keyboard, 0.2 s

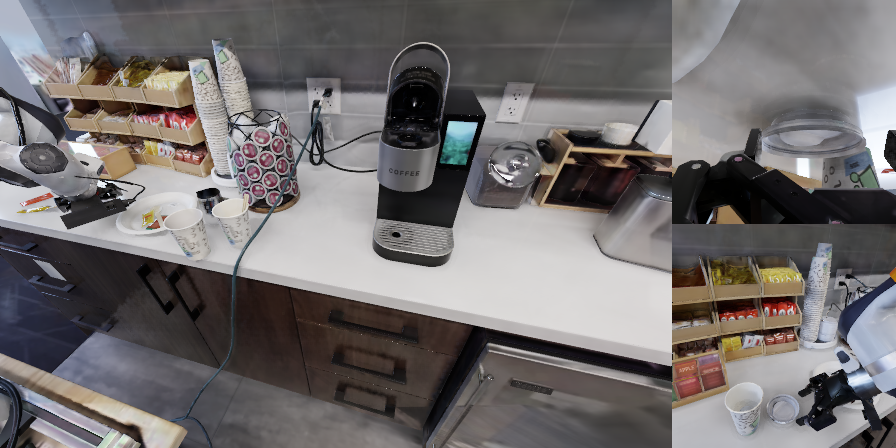R -773 465 730, -44 70 56, -78 0 -62, 88. Camera 495, -2 61 79, 100 3 0

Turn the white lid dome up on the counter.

> a2 w4
